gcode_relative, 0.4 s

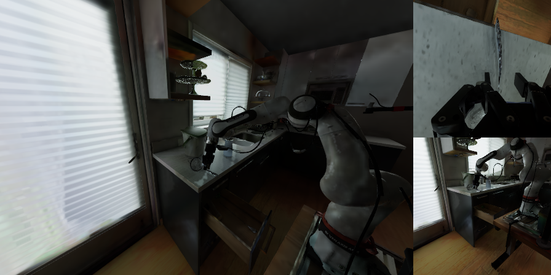R 618 190 37, -13 30 -94, -36 87 33, 45. Camera 63 627 469, 76 -58 -29, -60 -80 3

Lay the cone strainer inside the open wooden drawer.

G91 G1 X0.1 Y-0.9 Z0.4 A0.0 B0.0 C0.0 S41.0
